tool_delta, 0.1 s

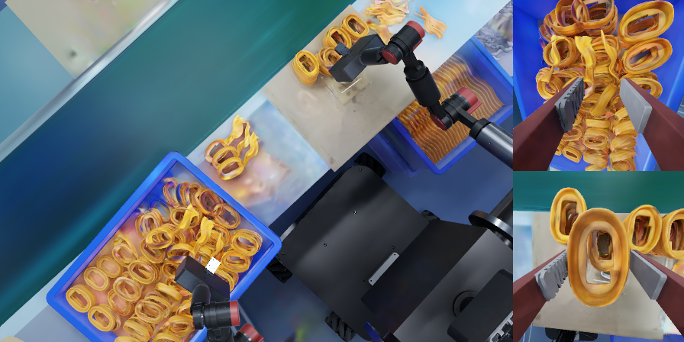R 252 1385 383, -27 94 21, 70 4 72, 60. L -137 1313 -214, -5 97 23, 78 18 -59, 36. Camera 1530, 0 100 4, 100 0 0

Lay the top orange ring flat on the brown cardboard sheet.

R492492499500500500460 L500500500500500500501
